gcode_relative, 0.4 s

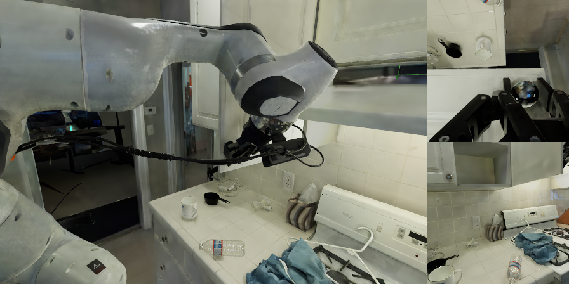R 408 -75 493, 13 65 -75, -98 19 0, 31. Camera -34 -443 698, 68 69 -26, 71 -70 0

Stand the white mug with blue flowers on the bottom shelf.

G91 G1 X-0.3 Y0.2 Z0.2 A0.0 B0.1 C0.3 S55.1
